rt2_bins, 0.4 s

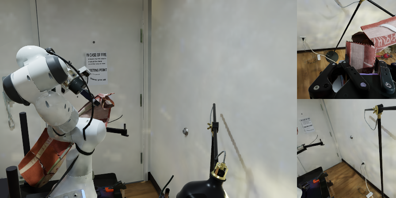R 119 212 438, 69 -40 -61, -25 -92 32, 54. Camera -24 -1216 850, 26 93 -26, 96 -27 0

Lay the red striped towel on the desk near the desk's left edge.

0 137 134 84 144 135 128 216
